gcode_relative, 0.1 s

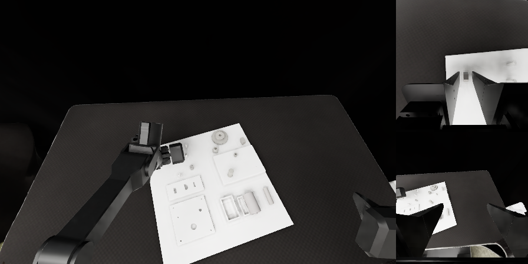R 351 -253 282, 76 0 -65, -2 -100 -2, 86. L 541 217 38, 52 12 -85, 24 -97 1, 23. Camera 273 48 605, 55 5 -84, 3 -100 -3

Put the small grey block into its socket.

T1 G91 G1 X0.0 Y0.0 Z0.0 A0.0 B0.0 C0.0 S86.0
T2 G91 G1 X0.1 Y0.6 Z-0.8 A0.0 B0.0 C0.0 S23.2
